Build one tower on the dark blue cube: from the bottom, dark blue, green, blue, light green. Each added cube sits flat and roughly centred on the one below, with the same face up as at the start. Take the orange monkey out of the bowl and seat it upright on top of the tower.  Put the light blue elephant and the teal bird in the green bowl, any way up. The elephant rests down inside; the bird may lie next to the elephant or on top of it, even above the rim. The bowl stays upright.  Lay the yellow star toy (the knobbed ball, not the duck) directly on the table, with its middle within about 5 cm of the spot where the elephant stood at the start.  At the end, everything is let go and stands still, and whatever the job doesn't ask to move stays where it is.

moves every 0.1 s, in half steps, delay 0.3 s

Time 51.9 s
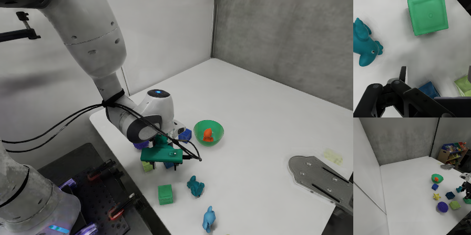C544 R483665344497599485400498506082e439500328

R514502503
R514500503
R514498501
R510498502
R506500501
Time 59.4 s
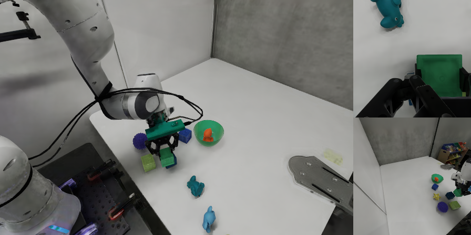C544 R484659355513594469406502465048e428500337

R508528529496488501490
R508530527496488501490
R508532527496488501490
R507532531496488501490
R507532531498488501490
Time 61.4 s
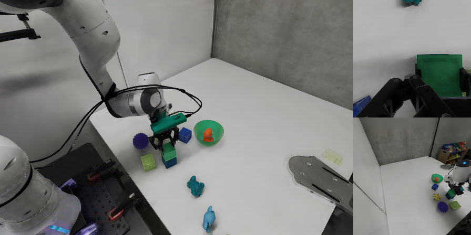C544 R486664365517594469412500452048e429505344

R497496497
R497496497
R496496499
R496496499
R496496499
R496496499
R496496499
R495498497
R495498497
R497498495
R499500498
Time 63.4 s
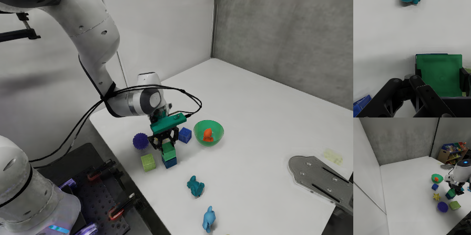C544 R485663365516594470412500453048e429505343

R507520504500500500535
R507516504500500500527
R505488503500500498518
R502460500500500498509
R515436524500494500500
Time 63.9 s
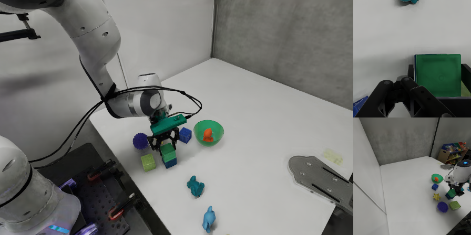C544 R485664365515594470412499453069e429505343

R525418543500490500500
R536432564501486502500
R545454579501486502500
R548478582501486504500
R552502583499484504500
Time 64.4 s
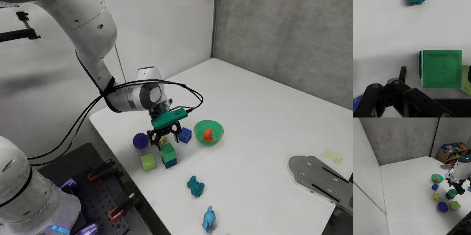C544 R487657369516595472413500451083e428502340

R555518587499480504500
R555532587499478504500
R555546587501472506500
R555556589502468509500
R547552571501474506500
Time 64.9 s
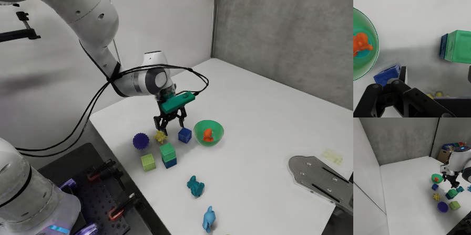C544 R494650383517596478419501441083e430502338

R544562566502472507500
R537568560504470507500
R532568557504472507500
R526572545505476505500
R520570536503482503500
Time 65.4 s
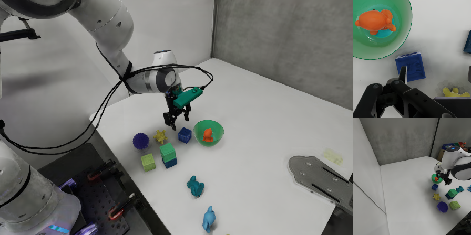C544 R501654395516597484431499428083e436508343

R514568528503486503500
R509562523501490502500
R507554520501492502500
R507550520502492500500
R508548518502492500500
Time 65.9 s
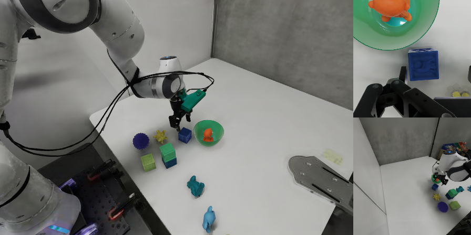C544 R504661400515598488441500419083e442514345

R508548518502492500500
R506546516500492500500
R507542514
R507536514
R505532514
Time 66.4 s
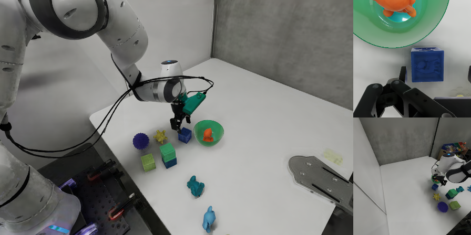C544 R505665401515598490444500417083e444517346

R505530512
R505530512
R506530510
R506528510
R504520507
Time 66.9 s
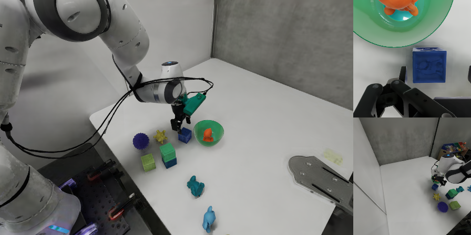C544 R505667401514599491445500416083e445519347

R503510505
hold
R500494500
R499492498
R499494498
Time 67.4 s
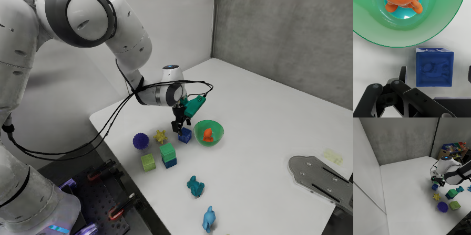C544 R505671403515598491447500415083e446522348

R497494497
R497494497
R497494495
R497494497
R497494497
R497494495
R497496495
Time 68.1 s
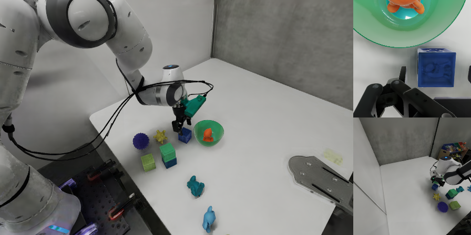C544 R506671403515598491447500415083e446522348

R495498495
R495498495
R495500495
R495500495
R497498497
hold
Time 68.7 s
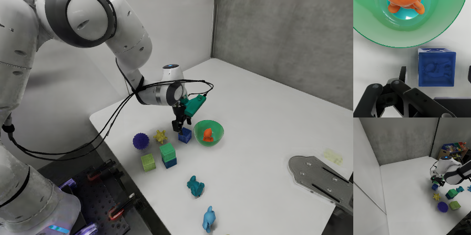C544 R506670403515598491446500416083e446522348

hold
hold
hold
hold
hold
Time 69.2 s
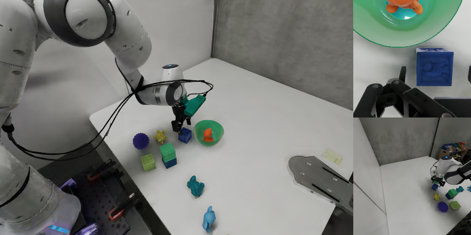C544 R505670403515598491446500416083e446522348

R508520508
R517538516500502500500
R519560517
R518580519
R518584519
R520580519
R522562522504500499460
R522546522505500497460
R522532522505500497460
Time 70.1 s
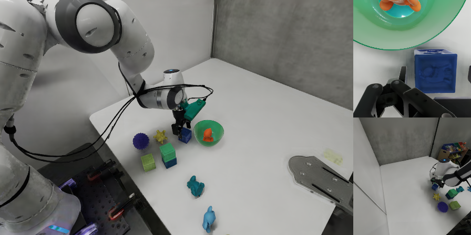C544 R505677402514598489445498416083e447526350

R520526519505500497460
R518524519505500497460
R519524517505498497460
R515504514505498497460
R512484511505498497460
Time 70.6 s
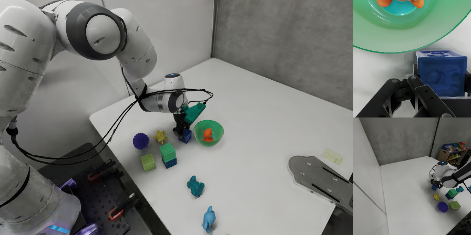C544 R505681403513598488445498417049e448530352

R505454514505500497460
R497426514
R481400491502504499490
R464382469502508500490
R450386434500514502490
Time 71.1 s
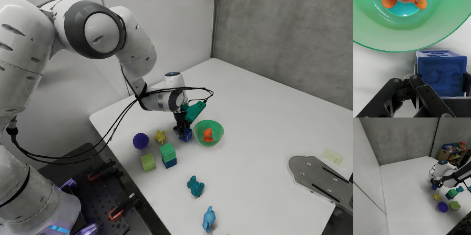C544 R506679404514598489445499416048e448528351

R440394407500518502490
R440412397501518502490
R445428396503518503490
R453440404503516503490
R458446410506524501490
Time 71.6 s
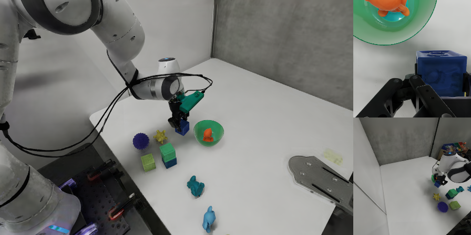C544 R501661398514598489440499420048e442513343

R461450414506532501490
R471458433506530499490
R473464440506532499490
R476468447506532499490
R479472452506530499490
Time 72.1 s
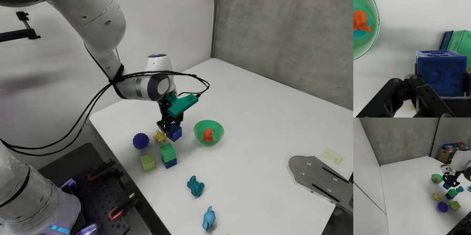C544 R492651381511598486429498429048e434500332

R486478464506524499490
R490490473504520499490
R494500480504518499490
R497506485504514499490
R500508490505512497490
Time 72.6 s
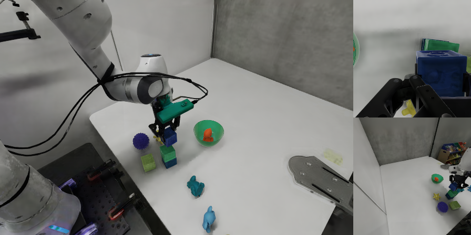C544 R487647370509598484419498442048e430495326

R503508495505510497490
R507508498505510495490
R506510499505510495490
R510508502505508495490
R511506505505504497490
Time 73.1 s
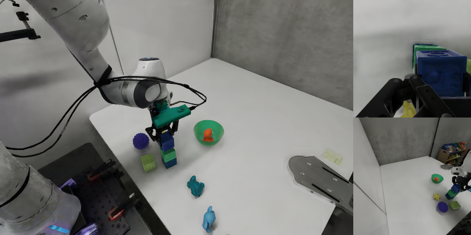C544 R484649366507598483414497449048e429494325

R515504508505502497490
R516502510505500497490
R518502511505500495490
R518502511505500495490
R514502510
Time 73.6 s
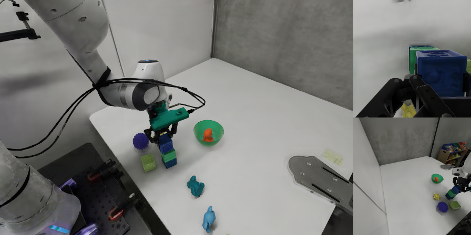C544 R483650364507598483412497452048e429494325

R509504506
R505506505
R503506503
R502504500
hold
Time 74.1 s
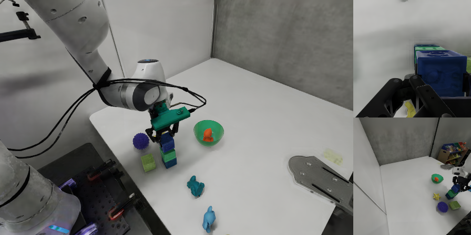C544 R485649365508599485412500452048e429494325

hold
R503498503
R503498503
R503498503
hold
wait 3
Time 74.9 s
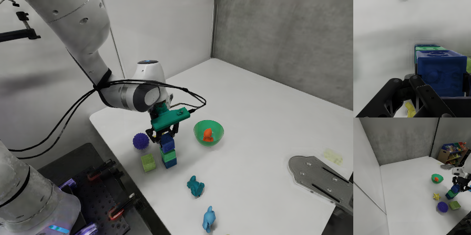C544 R485650366509598485412500452048e429494326

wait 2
R504512501500502502490
R507522504
R507528504
R505532505
R503528505
R503522505
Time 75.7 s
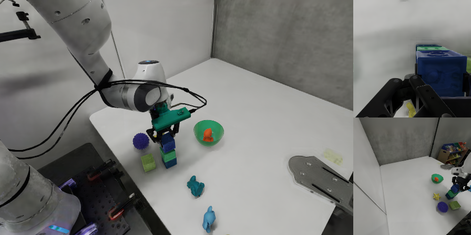C544 R485651366509598485412500452048e430495326

R501514504502502500535
R501510504502502500535
R501504504502502500535
R501504504502502500527
R494472499502502500518
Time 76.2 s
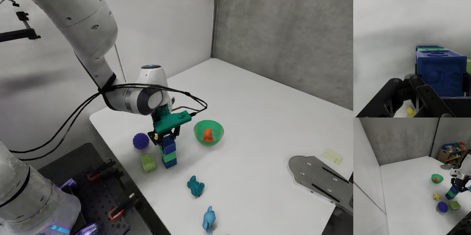C544 R486655366508598484412499452052e432497329

R489442493502502500509
R485398492504514499500
R480362489504524499500
R462340487506538499500
R445332483508546502500
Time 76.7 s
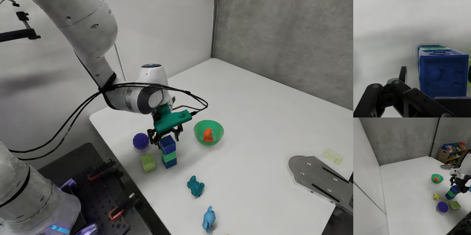C544 R486654366509598484412500452083e432497329

R409354478508550502500
R381378473510550502500
R375446472508548502500
R381504471508544502500
R398542471506538501500
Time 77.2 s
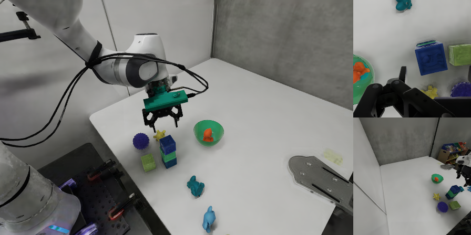C544 R486630367508598484404503473083e420487314

R421570477508540502500
R438584485508542502500
R457574490508536502500
R466578494509538504500
R472580497511544505500
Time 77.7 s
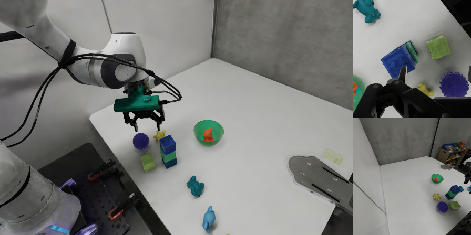C544 R468629363504599486400505502083e412484305

R476578498511550505500
R481576495511552505500
R485568494509554504500
R487562493507554504500
R489554493506554501500
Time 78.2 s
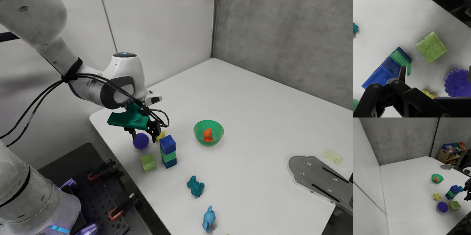C544 R463642363500600491404503528083e417487313

R491550494504554499500
R491548496505554497500
R491548496503554497500
R489548495503554497500
R489548495503554497500
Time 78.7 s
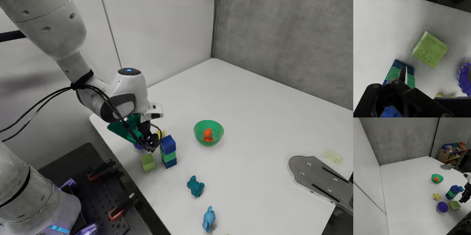C544 R462653363497600495419501558083e424491322

R488548497503554497500
R490548498503552497500
R492536498503538497500
R494532499502528499500
R498528500502522499500
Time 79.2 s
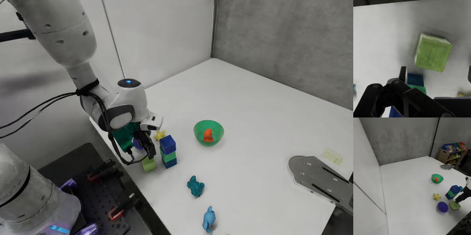C544 R462660362499600497440501580083e428495329

R500526500502518500500
R500526500502516500500
R500524498502514500500
R500524498504514501500
R500524498504514501500
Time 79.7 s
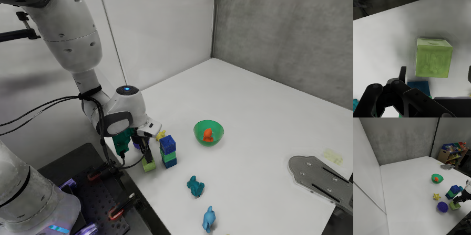C544 R461666362500600498456502590083e431499334

R500518498502510500500
R500510498502508500500
R500506500
R498502500
hold
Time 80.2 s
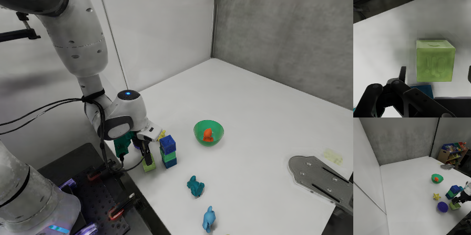C544 R461670362500600499462501592083e434503337

R499500496
R499500496
R499500496
R499500496
R499498496
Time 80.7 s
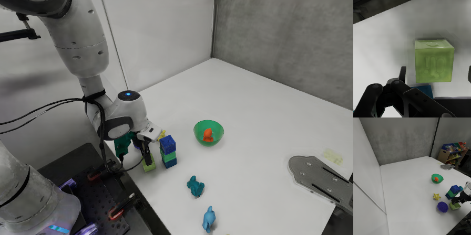C544 R461671363500600500464500593083e435503337

R499498496
R499498496
R499498498
R499498498
hold
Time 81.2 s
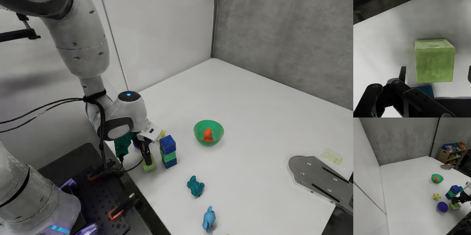C544 R461671362500600500465500593083e436503337

R501524502500498500500
R504550507500496500500
R504566507
R506576508
R508564510500498502460
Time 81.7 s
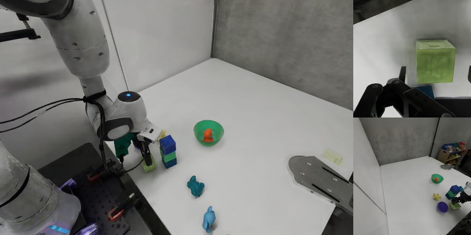C544 R461671362500600500464500593083e436504337

R507548512500500502460
R509530514500500500460
R509518514502500500460
R507512514502498500460
R506512510500500500460
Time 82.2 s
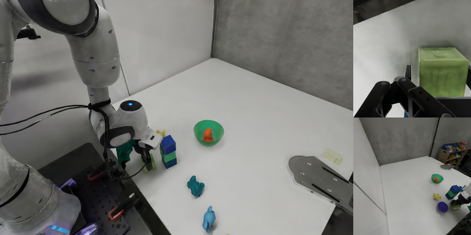C544 R460680361500600499463501593065e442512342

R504494507500498500460
R501476504500498500460
R501446504500498500460
R501414504
R500376500
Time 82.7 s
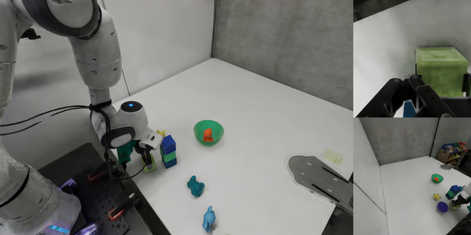C544 R461681362500600500463500593048e443513343

R499348498498496501490
R500330498500494502490
R498324500500494502490
R500324500501494502490
R505328497
